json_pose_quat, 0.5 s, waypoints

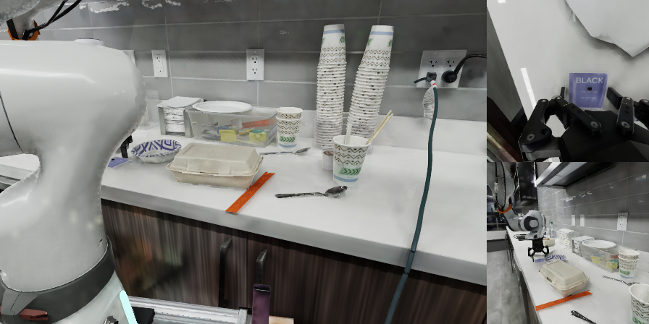R 496 236 2, 1 0 -100, 94 -35 1, 82. Camera -250 -262 332, 92 12 -38, 12 -99 0
{"arm": {"position": [0.496, 0.236, 0.002], "rotation": [0.003, 0.822, 0.570, 0.002], "gripper": 0.082}}

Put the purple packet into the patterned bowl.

{"arm": {"position": [0.498, 0.237, 0.004], "rotation": [0.006, 0.819, 0.574, -0.002], "gripper": 0.078}}
